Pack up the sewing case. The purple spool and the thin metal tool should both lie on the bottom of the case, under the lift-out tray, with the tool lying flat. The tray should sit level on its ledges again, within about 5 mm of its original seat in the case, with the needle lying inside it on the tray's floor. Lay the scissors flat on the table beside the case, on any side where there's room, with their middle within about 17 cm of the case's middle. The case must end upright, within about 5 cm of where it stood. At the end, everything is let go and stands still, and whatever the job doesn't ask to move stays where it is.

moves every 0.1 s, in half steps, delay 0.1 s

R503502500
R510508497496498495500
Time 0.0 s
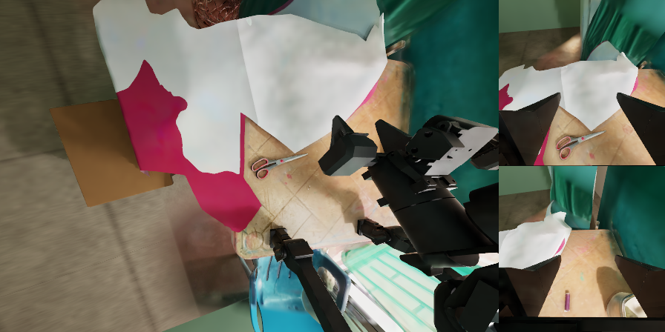C605 R662562265503564577600500496086 L563558267504561579600498497087

R519514494491496489500
R530520492488494482500
R537528490485494480500
R543534484480492476500
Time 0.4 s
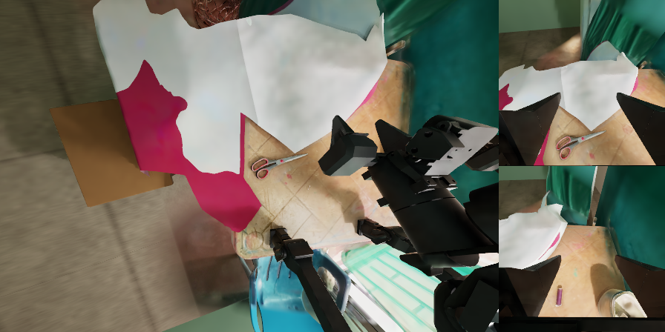C605 R667565264506568573600491500086 L563558267504561579600498497087

R550536479477488474500
R554538472474484471500
R557540469473482473500
R557542462470480473500
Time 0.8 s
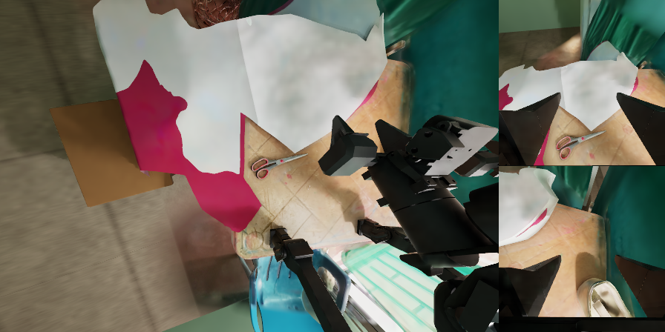C605 R677572259513577562596475512086 L563558267504561579600498497087

R558542458469478475500
R555540454466476478500
R551540450465476480500
R547536448464474484500
